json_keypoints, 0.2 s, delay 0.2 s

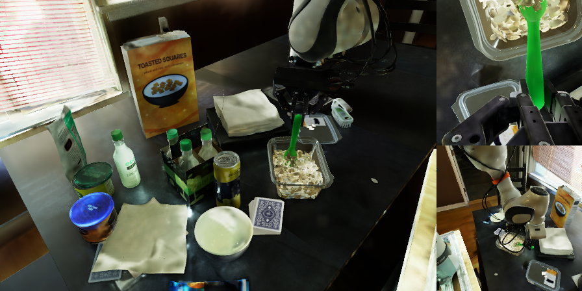R 434 -159 103, 0 0 -100, 96 28 1, 22. Camera 206 496 533, 49 -63 -60, -81 -58 -5
{"arm": {"points": [433.7, -159.3, 222.9, 414.4, -164.6, 102.8, 454.3, -152.9, 103.0]}}

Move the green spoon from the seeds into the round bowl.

{"arm": {"points": [421.6, -55.5, 302.0, 417.9, -64.3, 181.9, 433.5, -51.7, 182.2]}}
